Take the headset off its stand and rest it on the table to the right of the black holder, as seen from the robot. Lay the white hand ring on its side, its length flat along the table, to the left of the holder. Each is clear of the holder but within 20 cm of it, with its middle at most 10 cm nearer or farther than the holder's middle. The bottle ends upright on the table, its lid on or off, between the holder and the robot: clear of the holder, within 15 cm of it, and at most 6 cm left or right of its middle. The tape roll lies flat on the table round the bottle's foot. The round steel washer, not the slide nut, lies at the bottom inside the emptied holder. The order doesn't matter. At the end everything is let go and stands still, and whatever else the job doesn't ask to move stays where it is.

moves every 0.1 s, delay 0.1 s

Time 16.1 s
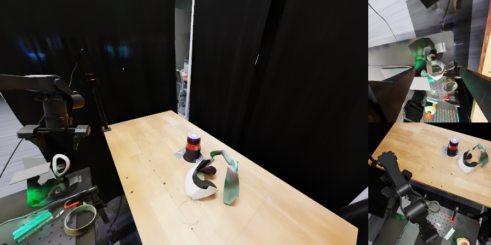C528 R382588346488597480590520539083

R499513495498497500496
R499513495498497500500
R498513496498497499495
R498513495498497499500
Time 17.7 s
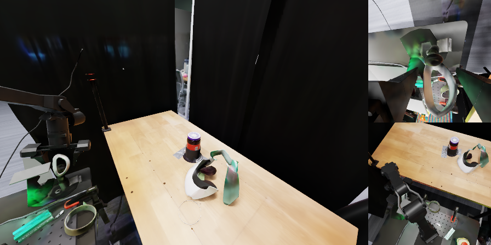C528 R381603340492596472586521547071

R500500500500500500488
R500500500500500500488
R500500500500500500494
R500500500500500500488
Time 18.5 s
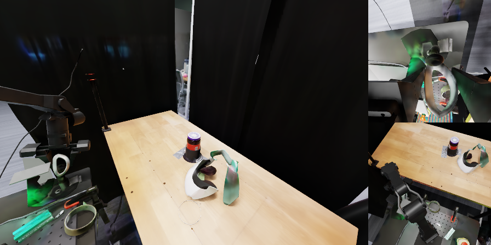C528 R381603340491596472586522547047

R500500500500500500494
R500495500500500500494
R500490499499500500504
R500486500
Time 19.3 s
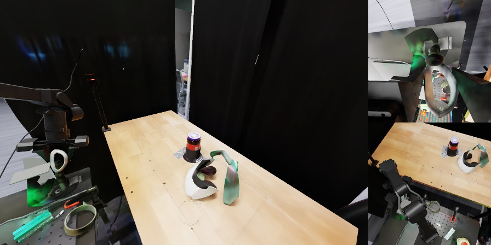C528 R381597340492595471586522547047

R500486500
R500486500
R500486500502500500500
R500489502506500501500
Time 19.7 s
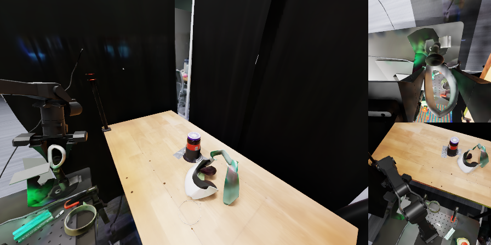C528 R381592340492596472586521547047

R501492504509500501500
R501492507514500501500
R501490509518500501500
R502489510519500501500
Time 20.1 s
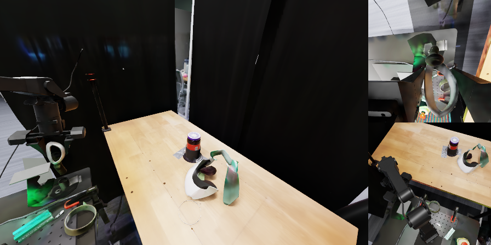C528 R382588342491599486586515549047

R502488510519500502500
R502488509519500502500
R501488509519500501500
R502488509519500501500
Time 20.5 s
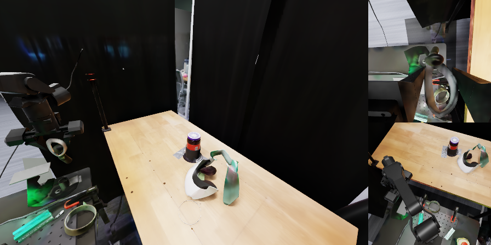C528 R382584346488599512585504552047

R502488510518500501500
R502491507514500501500
R501494505510500501500
R500496503506500501500
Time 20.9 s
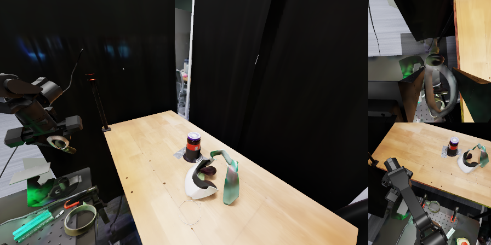C528 R383580349487594533586494551047

R500498501
hold
hold
hold
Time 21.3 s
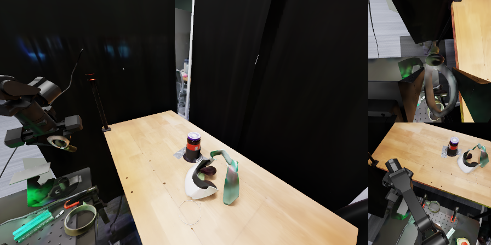C528 R383579350486592536586493551047

R500499503
R503501508501502500500
R508501517503504500500
R513503526505507500500
R518504534506509500500
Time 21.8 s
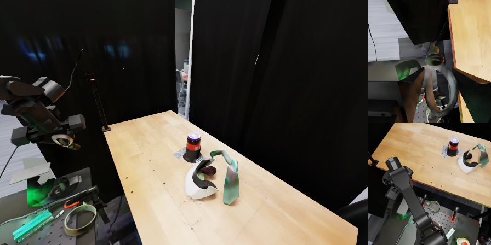C528 R385580354487591539587492548047

R522505539507511501500
R528506544509512501500
R533508547510514501500
R538510549511515501500
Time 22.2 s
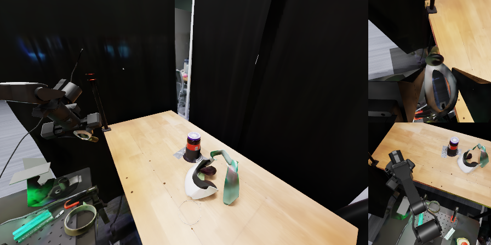C528 R394583371493587549594488533047

R544512550512516501500
R549513549513517501500
R553514546513518501500
R556515543514518501500
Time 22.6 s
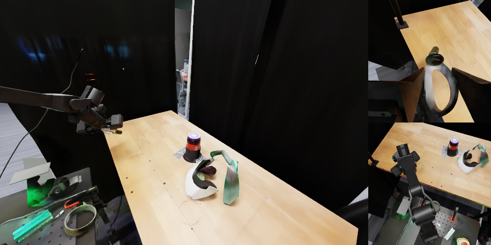C528 R412589391505577563599486509047

R559517538514517500500
R560519532515517500500
R561519526515517501500
R561519520515516501500
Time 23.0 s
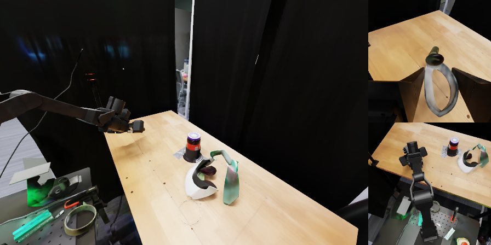C528 R435598406522564574598488482047

R558519514514515500500
R555519509514514500500
R552518503514514500500
R547517499513512500500
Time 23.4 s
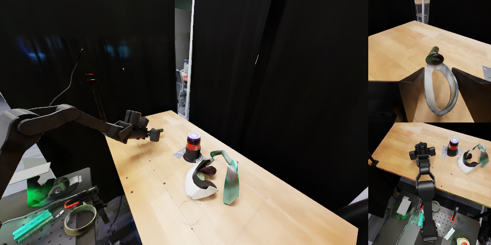C528 R456605411536552578592493462047

R542516496512511499500
R537513494511509499500
R530512493509508500500
R523510494507506500500
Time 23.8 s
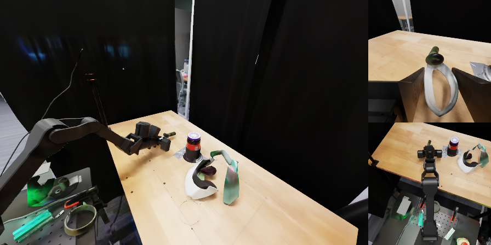C528 R475613410550537578584500446047

R517506495505504500500
R510503497503503499500
R503500499
hold
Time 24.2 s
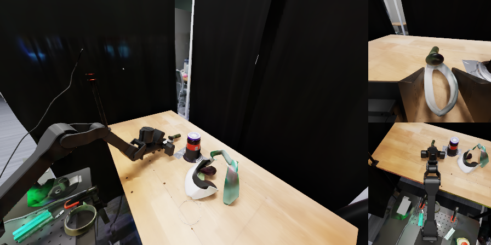C528 R481616408554533578582503442047

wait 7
R501503500
R500508500
R501508500
R500509501
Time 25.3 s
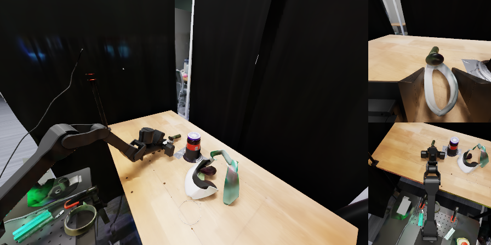C528 R481617408555532577581503441047

R500507501
R499506501
R499504500
R500505500
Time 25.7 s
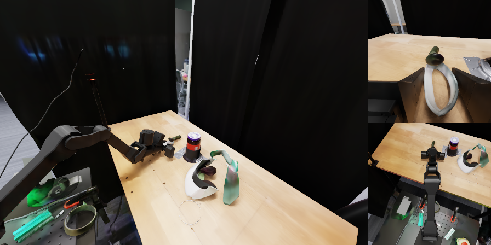C528 R481619408555532578581503441047

R500504500500499501519
R500503499500500501519
R499502500500500500513
R499502500
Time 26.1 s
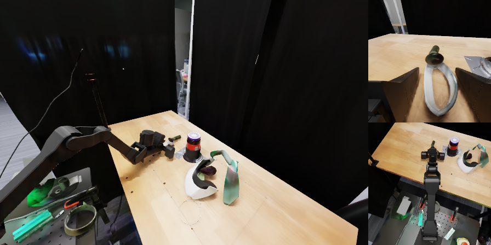C528 R481620408554531578581504442068

hold
hold
R499497499
R499490500
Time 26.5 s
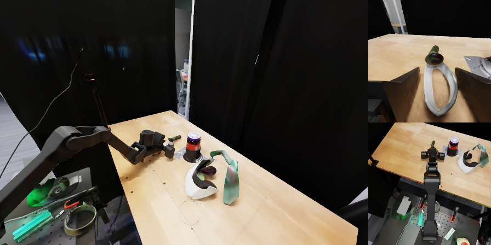C528 R481620408554531578581504442067

R499487499498500501500
R500486498497500502500
R498489497493500505500
R497490496490500507500
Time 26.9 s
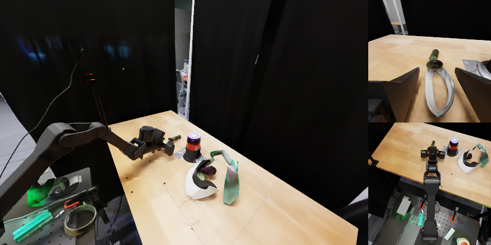C528 R481615408553536577581504442067

R496490495487500509500
R496489494486500510500
R497491494489500508500
R497494496492500506500
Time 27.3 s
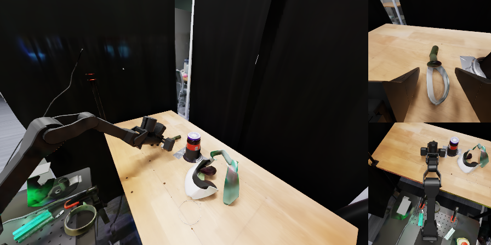C528 R479611406548554569581504441067

R499498498496500503500
R500498499
hold
hold
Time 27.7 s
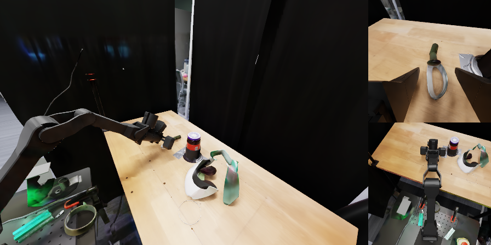C528 R479610405546560566581503441067

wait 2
R501499496
R500499486497501502500
R499498472494503504500
R497497457492504506500
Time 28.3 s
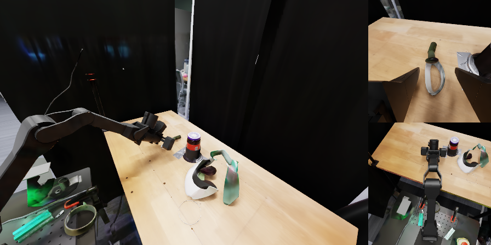C528 R479610401545562564580504440067

R492499443490505509500
R487499431488507511500
R479502422486507512500
R471502416486507513500
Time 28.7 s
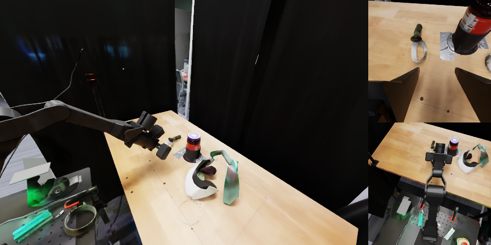C528 R475608377541576550574504433067

R463504412486508515500
R455507411487509515500
R448510413487509515500
R444512419488508515500
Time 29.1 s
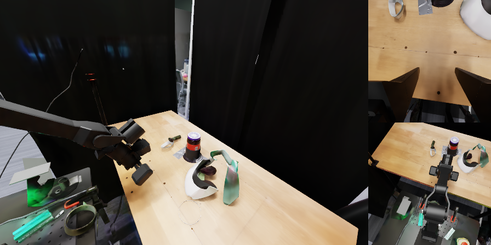C528 R460609341530591530565503424067

R444513426489507515500
R445514435490507514500
R449514446492506513500
R456512457494505510500
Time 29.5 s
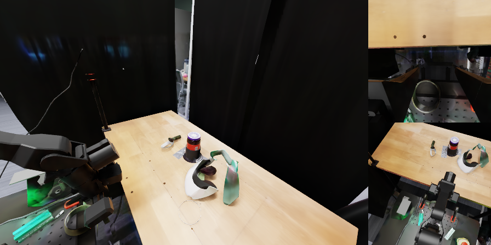C528 R438613312513598513556503418067

R467509470495504507500
R480505483497502505500
R493502493
hold
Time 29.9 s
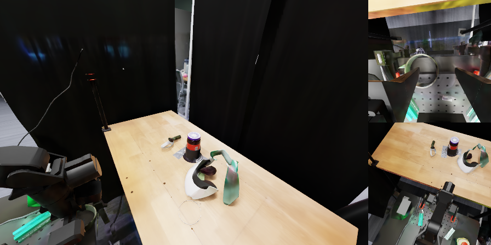C528 R427616302505600507552504415067

hold
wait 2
R498505499500500499494
R497511498500500499494
R497513498500500499488
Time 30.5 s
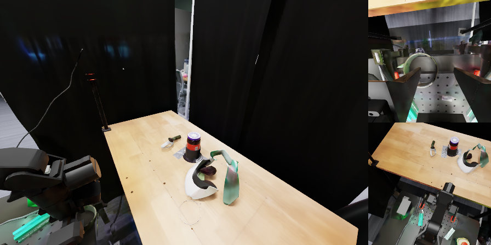C528 R426617301505600507553504415060

R496514498500500500488
R497513498500500500488
R497513498501500499488
R497511498500500500488
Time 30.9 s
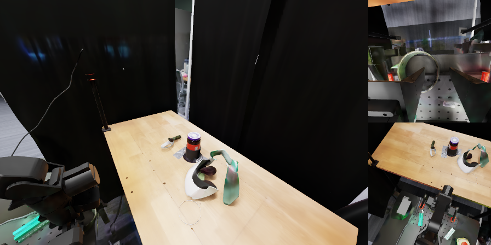C528 R425622300506600508553504415037

R498508499
R499505499
R499504500
R500503500
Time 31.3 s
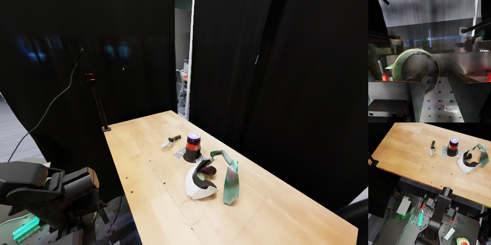C528 R424625300505600508553504415034

R499502499
R500500500500500500494
R500500500500500500494
R500500500500500500488
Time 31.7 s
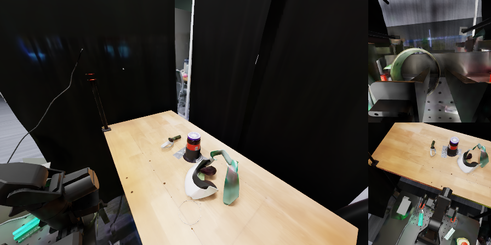C528 R424626300505600508553504415027

R501500500500501499488
R501500500500500499489
R499500500500500500494
R500500500500500500493
